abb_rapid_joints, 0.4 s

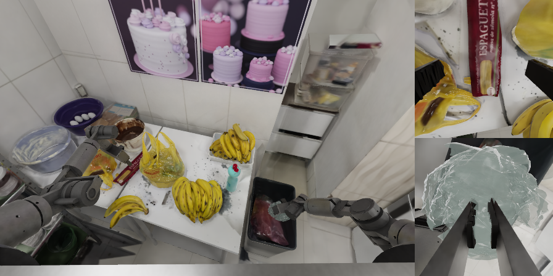R joints 124 -71 -29 20 92 -16 -153, 519 -445 -131, 20 4 -98, 21 -98 0, 11. L joints 40 82 -103 -33 7 72 27, 717 476 124, 18 -10 -98, -50 -87 -1, 96. Torso joints 394. Base. Camera 61 -1 1048, 67 0 -75, -1 -100 0
T_ROB_R: MoveAbsJ [124.2,-70.8,-28.9,20.1,92.4,-16.0,-152.8], vmax, fine, tool0;
T_ROB_R: g_MoveTo 11.3;
T_ROB_L: MoveAbsJ [39.9,82.0,-103.0,-32.5,7.1,72.5,26.9], vmax, fine, tool0;
T_ROB_L: g_MoveTo 96.0;
Set_torso [394.0];
Set_base [0.0,0.0,0.0];

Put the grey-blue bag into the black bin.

T_ROB_R: MoveAbsJ [125.6,-70.0,-34.6,22.2,95.0,-14.7,-150.3], vmax, fine, tool0;
T_ROB_R: g_MoveTo 0.4;
T_ROB_L: MoveAbsJ [40.3,82.4,-102.8,-37.4,7.1,76.9,27.0], vmax, fine, tool0;
T_ROB_L: g_MoveTo 95.7;
Set_torso [370.6];
Set_base [-0.2,0.2,0.0];
